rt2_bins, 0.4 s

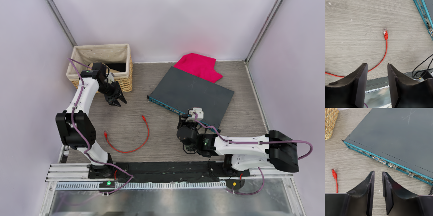R 226 -78 165, 98 8 -20, 3 -97 -23, 12. L 323 238 158, 23 -33 -92, 27 -88 38, 32. Camera -174 6 951, 50 2 -87, -1 -100 -3

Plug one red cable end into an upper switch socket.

0 112 143 163 144 94 197 195 91 177 92 161 170 126 156
